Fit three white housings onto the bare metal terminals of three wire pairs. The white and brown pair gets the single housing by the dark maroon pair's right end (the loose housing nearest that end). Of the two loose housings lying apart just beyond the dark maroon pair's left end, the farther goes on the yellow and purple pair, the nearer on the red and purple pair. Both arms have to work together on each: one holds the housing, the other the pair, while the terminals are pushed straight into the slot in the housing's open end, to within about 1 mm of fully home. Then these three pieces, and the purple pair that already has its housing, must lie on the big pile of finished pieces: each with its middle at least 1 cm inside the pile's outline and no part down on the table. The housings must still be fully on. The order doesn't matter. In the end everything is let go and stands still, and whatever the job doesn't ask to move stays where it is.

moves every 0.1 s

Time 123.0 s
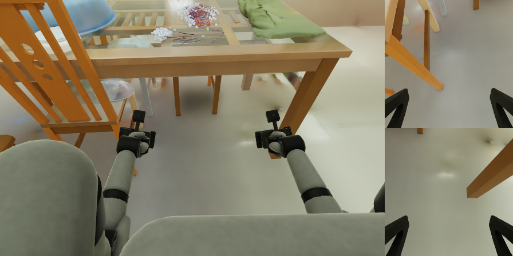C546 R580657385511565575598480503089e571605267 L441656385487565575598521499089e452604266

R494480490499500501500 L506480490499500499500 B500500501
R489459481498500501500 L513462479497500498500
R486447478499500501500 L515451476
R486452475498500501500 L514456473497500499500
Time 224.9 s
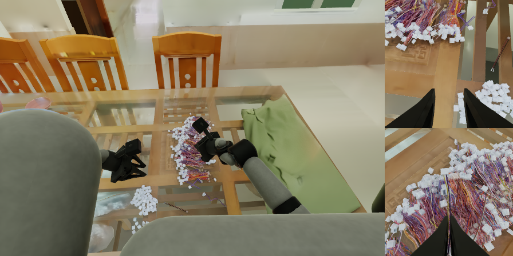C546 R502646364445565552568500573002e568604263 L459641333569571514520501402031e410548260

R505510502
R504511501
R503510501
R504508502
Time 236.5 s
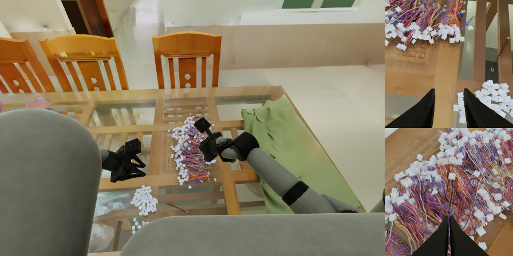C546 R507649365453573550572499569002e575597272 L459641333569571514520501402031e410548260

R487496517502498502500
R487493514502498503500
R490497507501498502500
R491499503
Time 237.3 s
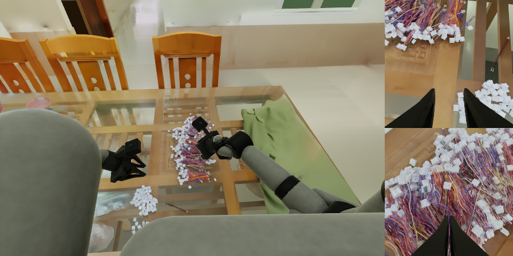C546 R505652369452572550571499570002e572596275 L459641333569571514520501402031e410548260

R492500500
R492497499
R493497499
R493497499
R493497499
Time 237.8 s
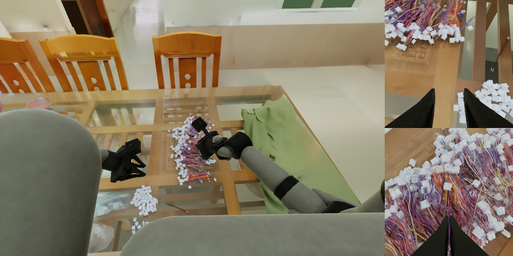C546 R504653369451572550571499570002e571597275 L459641333569571514520501402031e410548260

R493497499
R495498499
R497498500
R498498500
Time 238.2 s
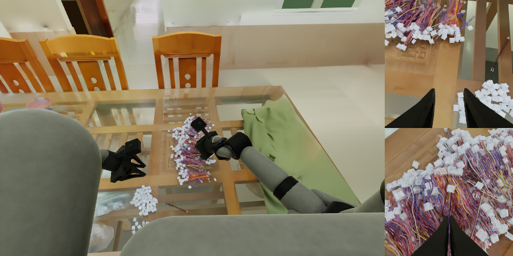C546 R503652369450571550571500571002e571597275 L459641333569571514520501402031e410548260

R499498500
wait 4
R500499500500500500514
R500499500500500500512
R500500500500500500508
hold
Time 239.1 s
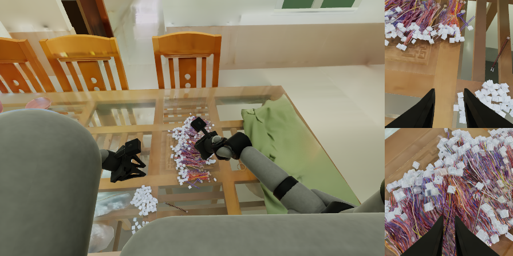C546 R503652369450571550571500571012e571597275 L459641333569571514520501402031e410548260

hold
hold
hold
hold
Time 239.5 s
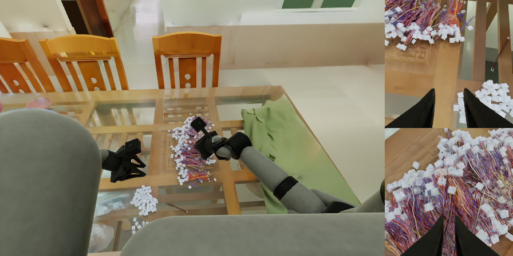C546 R503652369450571550571500571012e571597275 L459641333569571514520501402031e410548260

R505485496
R510472491
R521473488
R532484486
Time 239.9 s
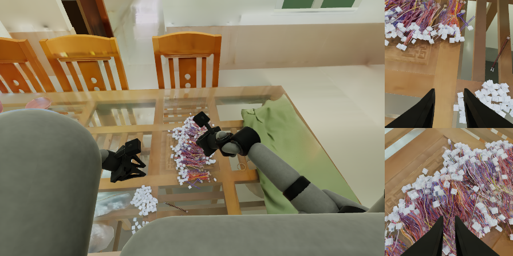C546 R507642366448569550570500572012e577596272 L459641333569571514520501402031e410548260

R533494486
R532497484
R532495484
R532496486
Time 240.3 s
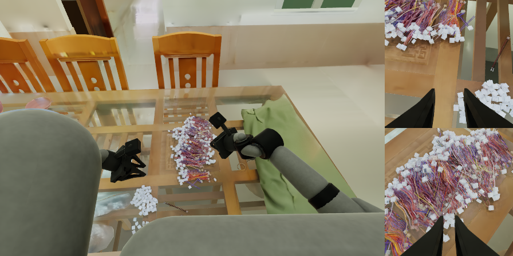C546 R519639361450570551571500571012e588594265 L459641333569571514520501402031e410548260

R532498485
R530496484
R529496486
R516498490
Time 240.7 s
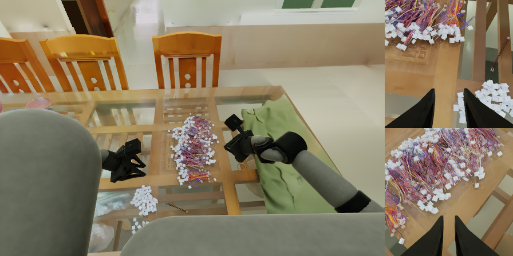C546 R531638356451571550571500570012e596591259 L459641333569571514520501402031e410548260

R512499492
R513496493
R515496494
R511498493
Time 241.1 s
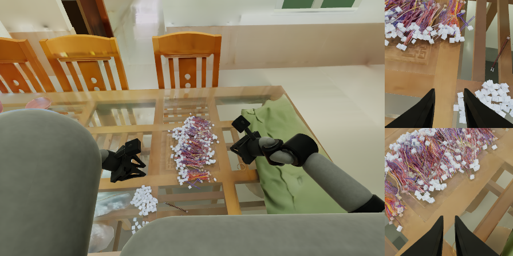C546 R536637354450571550571500570012e600590256 L459641333569571514520501402031e410548260

R508499494
R508498496e510490498
R507497496e511489499
R509497498
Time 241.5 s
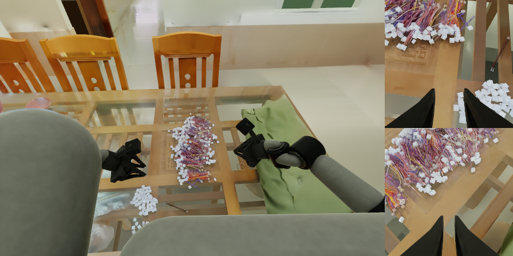C546 R538638352449571549571501571012e602587255 L459641333569571514520501402031e410548260

R508496499
R506496499
R503499498
hold
